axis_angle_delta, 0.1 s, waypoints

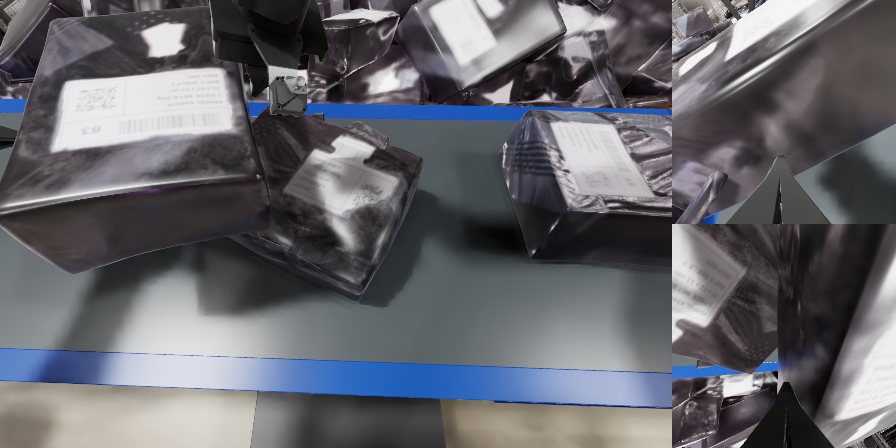R 527 129 252, 15 41 -90, -31 88 35, 0. L 464 389 228, 24 -88 -41, -88 -2 -47, 0. Base. Camera 217 26 469, 50 2 -87, 2 -100 -1

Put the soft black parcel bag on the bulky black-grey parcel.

right position: 0.0 0.0 0.0; rotation: -0.27 0.89 0.36 0.3
left position: 0.0 0.0 0.0; rotation: -0.73 0.05 -0.68 0.3
base: 0.1 -1.0 0.0
